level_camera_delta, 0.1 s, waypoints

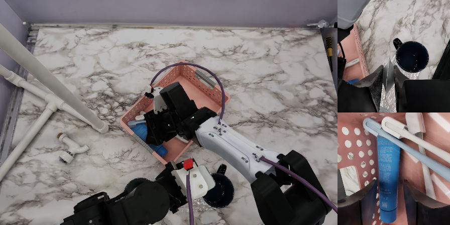R -51 727 185, -67 73 12, 65 51 56, 41. L 56 554 45, 79 42 44, 49 -1 -87, 15. Camera 756, 0 94 34, 100 0 0

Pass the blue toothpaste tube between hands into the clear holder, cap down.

R502502500500499499501 L490546496496500510485
